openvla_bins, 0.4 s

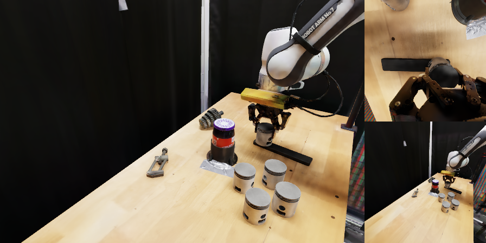R 297 41 780, 5 88 46, -74 -28 61, 58. Camera 475, -3 -88 -48

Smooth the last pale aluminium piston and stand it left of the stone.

145 132 113 124 130 125 50
